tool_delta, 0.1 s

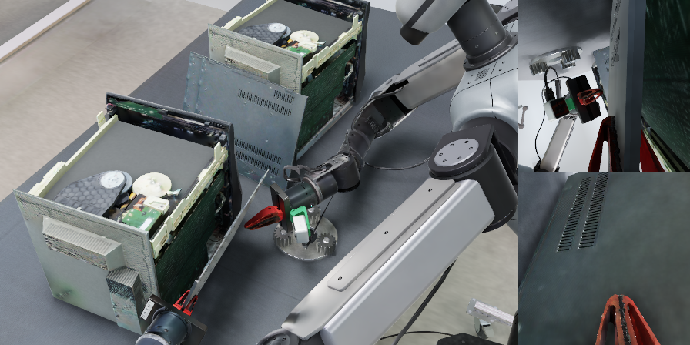R -15 899 822, -84 13 -52, -11 -99 -7, 0. L -119 886 638, 27 32 91, -86 -34 38, 4. Camera 1015, 0 68 73, 100 0 0

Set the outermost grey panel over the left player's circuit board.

R495502502500500500500 L503500501500501500496
